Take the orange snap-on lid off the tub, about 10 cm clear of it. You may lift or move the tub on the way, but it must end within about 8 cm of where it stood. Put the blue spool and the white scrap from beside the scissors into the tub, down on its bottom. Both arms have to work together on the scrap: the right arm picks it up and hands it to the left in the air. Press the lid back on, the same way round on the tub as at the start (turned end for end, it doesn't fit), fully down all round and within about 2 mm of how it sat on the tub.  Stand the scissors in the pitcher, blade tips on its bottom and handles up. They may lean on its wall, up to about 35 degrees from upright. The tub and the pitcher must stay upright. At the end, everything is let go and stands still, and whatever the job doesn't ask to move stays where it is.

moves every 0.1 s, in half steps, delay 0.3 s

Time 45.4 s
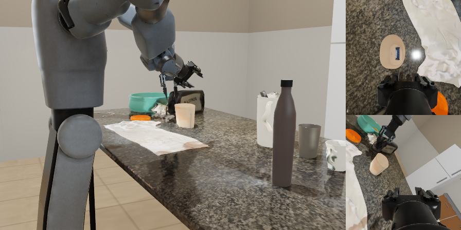C510 R529527583546532582565425493044e494464439 L500556669506598480403501478045e416438679

L411540583488500501524
L415550580496498503511
L424554567
L431554562
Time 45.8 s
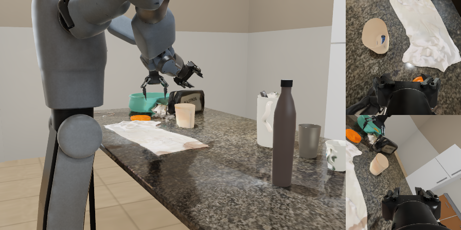C510 R529527583546532582565425493044e494464439 L484560682504594466402497481091e402446685

L449542544e472528506
L464530531e480522504
L486512515
L496502509
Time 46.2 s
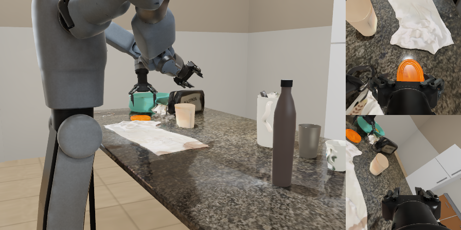C510 R529527583546532582565425493044e494464439 L467572697503593464402496480102e393453687

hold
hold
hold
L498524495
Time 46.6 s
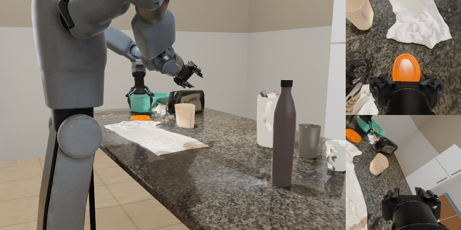C510 R529527583546532582565425493044e494464439 L464574700503593464402496480102e392456688

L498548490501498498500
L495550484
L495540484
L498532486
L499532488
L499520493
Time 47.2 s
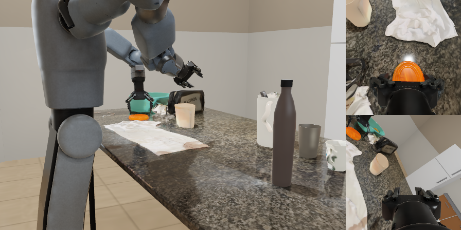C510 R529527583546532582565425493044e494464439 L464582698505593464402497479102e393458688

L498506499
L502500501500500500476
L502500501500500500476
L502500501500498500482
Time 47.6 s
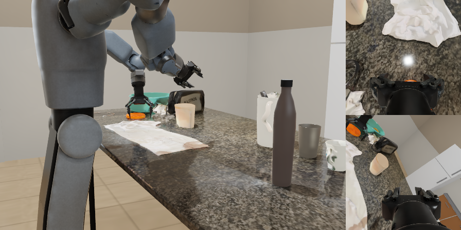C510 R529527583546532582565425493044e494464439 L464587696504593464402497479102e395459689

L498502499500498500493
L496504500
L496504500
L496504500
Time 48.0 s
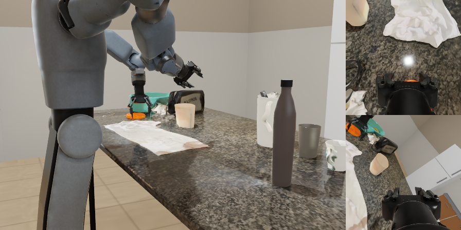C510 R529527583546532582565425493044e494464439 L464585696505593464402497479081e395459688

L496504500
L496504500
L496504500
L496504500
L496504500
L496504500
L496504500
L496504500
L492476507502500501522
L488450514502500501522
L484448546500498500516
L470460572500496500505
